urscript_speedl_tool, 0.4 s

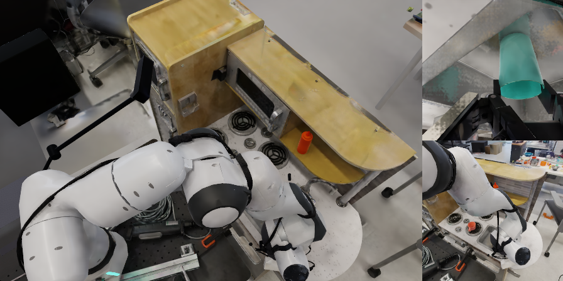R 256 1156 313, 8 79 61, -99 0 13, 48. Camera 1152, 0 86 50, 100 0 0

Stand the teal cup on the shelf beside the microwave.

speedl(in_tool([-0.071, 0.001, -0.064, 0.00, 0.00, 0.00]), a=5)
rq_move(233)
